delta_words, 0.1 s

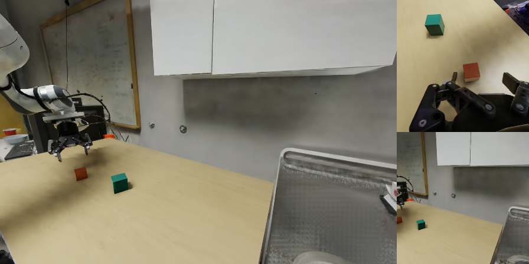R -532 279 609, 45 74 -50, -80 9 -59, 88. Camera 365, 0 24 97, 100 -2 0

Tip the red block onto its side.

R right 7 down 2 away 4 tipnear 7 ccw 6 tipright 1
